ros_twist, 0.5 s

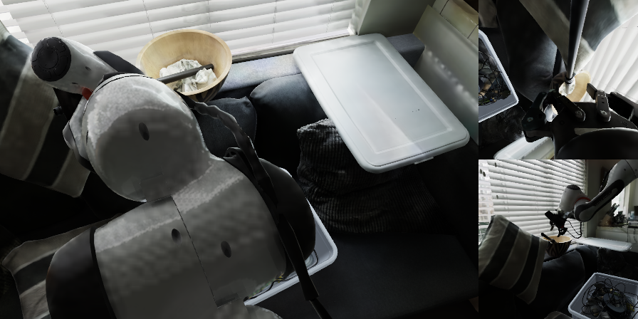R 797 105 585, 60 -17 -78, 80 11 59, 69. Camera 137 4 1179, 51 -16 -85, -31 -95 0

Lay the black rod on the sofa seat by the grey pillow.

twist: {linear: {x: 0.104, y: -0.054, z: -0.125}, angular: {x: 0.00, y: 0.00, z: 0.06}}
gripper: {position: 0.058}
